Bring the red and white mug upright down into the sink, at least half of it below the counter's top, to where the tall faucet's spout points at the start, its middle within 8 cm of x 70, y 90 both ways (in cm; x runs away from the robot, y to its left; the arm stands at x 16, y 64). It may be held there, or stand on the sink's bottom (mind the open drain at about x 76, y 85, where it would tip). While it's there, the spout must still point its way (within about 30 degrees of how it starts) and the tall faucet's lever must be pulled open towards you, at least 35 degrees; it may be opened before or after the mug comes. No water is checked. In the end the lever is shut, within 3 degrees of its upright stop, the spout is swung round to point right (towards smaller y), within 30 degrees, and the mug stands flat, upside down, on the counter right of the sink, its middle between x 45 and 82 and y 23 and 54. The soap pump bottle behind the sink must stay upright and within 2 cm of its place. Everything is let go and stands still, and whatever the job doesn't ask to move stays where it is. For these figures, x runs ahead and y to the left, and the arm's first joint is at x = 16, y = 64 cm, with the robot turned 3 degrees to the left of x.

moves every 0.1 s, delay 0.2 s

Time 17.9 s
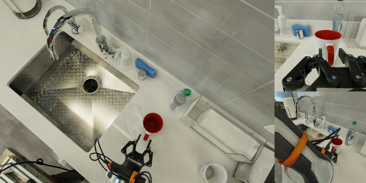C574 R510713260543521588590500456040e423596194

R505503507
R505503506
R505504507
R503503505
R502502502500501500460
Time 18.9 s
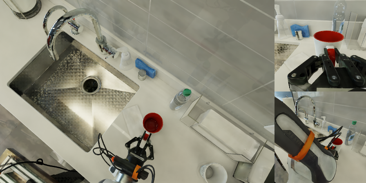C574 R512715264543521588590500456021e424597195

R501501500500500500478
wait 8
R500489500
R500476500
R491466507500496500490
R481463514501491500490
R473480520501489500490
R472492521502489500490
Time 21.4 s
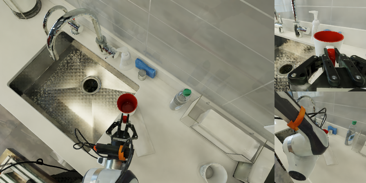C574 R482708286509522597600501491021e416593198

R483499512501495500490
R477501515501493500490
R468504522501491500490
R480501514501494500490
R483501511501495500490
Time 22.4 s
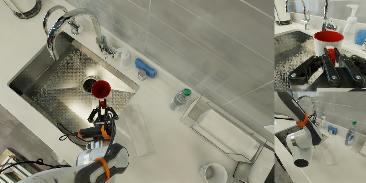C574 R459716301486522597599500514021e420597205

R468506520501491501490
R481503514501495500490
R484501511502495500490e500503510
R478503513502494500490e501505512
R467508520501491501490
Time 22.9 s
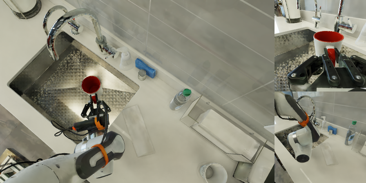C574 R449719307477522595597500524021e422599209

R481504514501495501490
R487502512502495500490
R480505513502494500490
R471509519501492501490
R481506514501495500490
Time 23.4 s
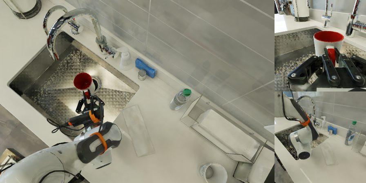C574 R436725315465521591593500536021e424603215

R490503510500496500490
R491503508500496500490
R488505510500496500490
R490503510501497500490
R494500507
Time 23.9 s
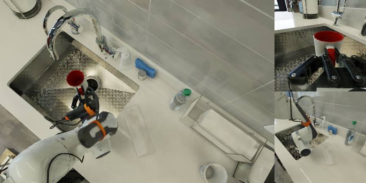C574 R427731321457523587590500544021e427607220

R495499505501498501490
R495499505
R495498505500498500490
R495498505
R494498506500498500490
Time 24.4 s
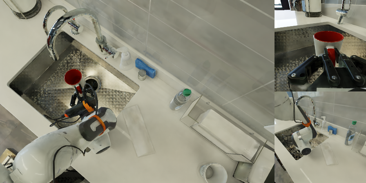C574 R425733323455524586589500546021e428610223

R496497504
R499495503
R500494501
R500494501
R500494501
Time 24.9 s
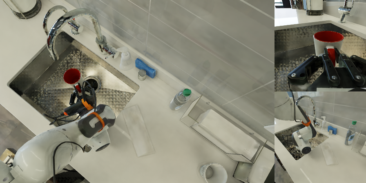C574 R423734324454525585588500548021e428610224

R500494501
R499495500
R499497500
R499498499
hold
hold
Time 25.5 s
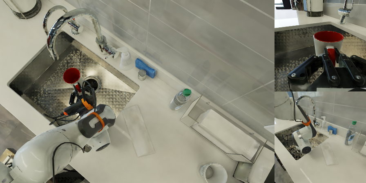C574 R423733324453524585587500549021e427609223

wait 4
R502498496498496499490
R504497491496492498490
R508494485493488497490
R508493482491486496490
R508493480490485495490
R509492481490485495490
R508492479489485495490
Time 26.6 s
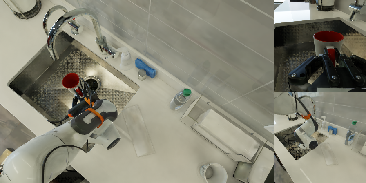C574 R426729315437539567574503568021e424605220

R508491479489485495490
R507489480489485494490
R507489480489485494490
R508490480488486494490
R508489480488487494490
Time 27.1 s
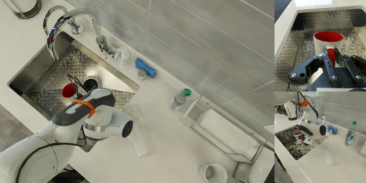C574 R429725304428556541555510583021e419601218

R507489480488487494490
R506488480488487494490
R507488481488487493490
R508488481488487493490
R507488481488487493490
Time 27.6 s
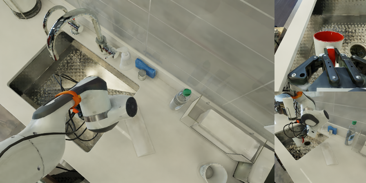C574 R433719293429570508535525590021e415599218

R508489480487488492490
R509489481487488492490
R508489481487488492490
R509491481487489492490
R510492481487489492490
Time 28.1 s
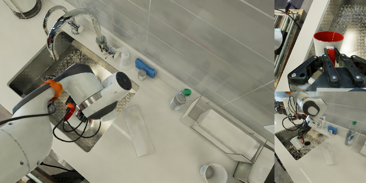C574 R436713281442577475519543588021e411597219

R510492481487489492490
R510493482487489492490
R510495483487489492490
R511496484487489492490
R512496485487489492490
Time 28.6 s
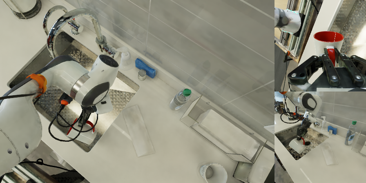C574 R441709270462575445509562578021e409598222

R512496485486489492490
R512497486486490491490
R513498487486490491490
R513499488486490492490
R513499488486490492490
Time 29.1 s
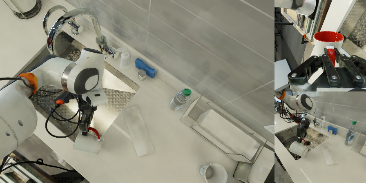C574 R447707261486562423507579561021e408600228

R513500490486490491490
R513500491486490490490
R512502492486490490490
R512503493487491490490
R513503494487491489490
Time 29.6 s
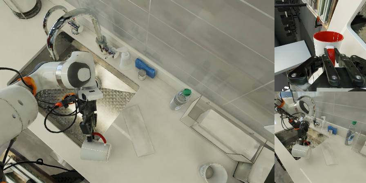C574 R454707254511539409513590541021e407605235

R513503496487491489490
R512505498488491487490
R511506500490492486490
R511505502492492485490
R510505504493493484490
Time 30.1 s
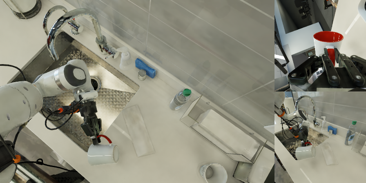C574 R460709252531514406530592524021e405613244

R508506507495493484490
R508507508497494483490
R507507509500494482490
R507506509501494482490
R505507511502494483490
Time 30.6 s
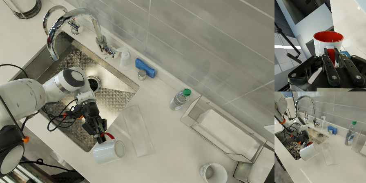C574 R465712254544496410556579524021e403621252

R504507511503495483490
R504507510505495483490
R504507509505495483490
R503508509506495483490
R503510510506495483490
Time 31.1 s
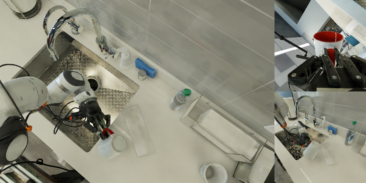C574 R467716259550487414577551538021e400630258

R503511510506495484490
R503511509507495484490
R502511508507495485490
R501509506506496488490
R500508505504497490490
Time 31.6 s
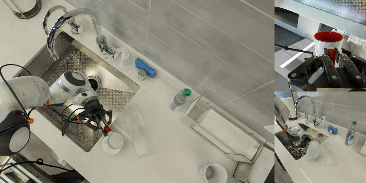C574 R468721263553484417584521550021e398636261

R500507504504498492490
R500507504504498492490
R499507504504497492490
R499507504504497492490e485511506
R499505503502499496490e487508505
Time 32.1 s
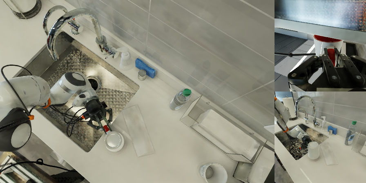C574 R468724264554482418584504555021e396640263

R500501503
hold
hold
hold
R499500502
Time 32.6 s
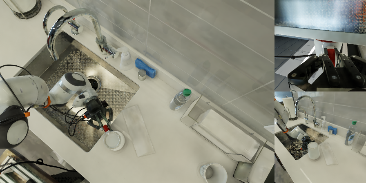C574 R469725264554482418583499555021e393642264

hold
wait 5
R500503500
R500505500
R500506500
R499506500e491506503
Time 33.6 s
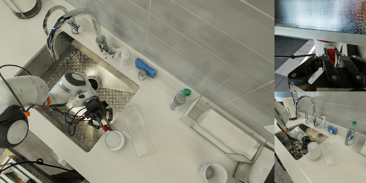C574 R468726265555481418583500556021e392643265

R499505500e488505503
R499504500
R499504500
R501504499
R501505499
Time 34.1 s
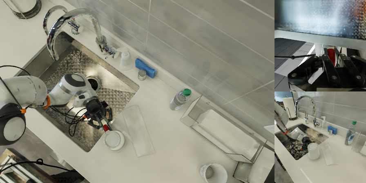C574 R468728265555481418583500556021e389646266

R499505499e489506503
R499506500e487507503
R499507501
R499509500
R500500500500500500490
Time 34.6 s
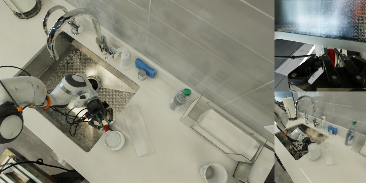C574 R468729265555480419583500556021e387647266

hold
hold
hold
hold
hold
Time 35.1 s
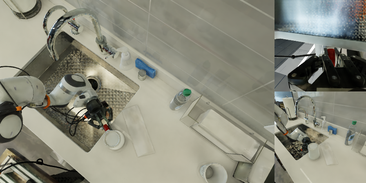C574 R468729265555480419583500556021e386648266

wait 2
R500500500500500500521
R500500500500500500521
R500500500500500500521
R500503499501501501513
R500503499
hold
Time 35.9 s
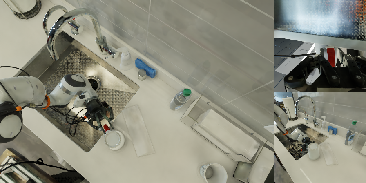C574 R468728265555480419583500556042e386648266

hold
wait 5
R493496510
R486493521
R481495525505500504500
R483499521509500508500
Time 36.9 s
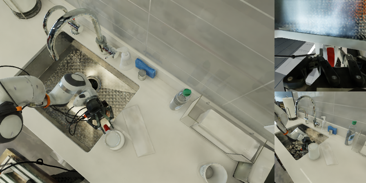C574 R466727269554481418583500555042e386646266

R491506508513501511493e496475493
R494513500514502512493e499473492
R495523494513502512491
R494525493513502512500
R495524493514504512494
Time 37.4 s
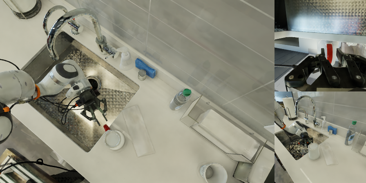C574 R459734274552513416584505553033e386636263

R496522493514504512500
R496519496514505512495
R495516496514505511500e508480488
R497510499514505511494e507478486
R498507500514504511500
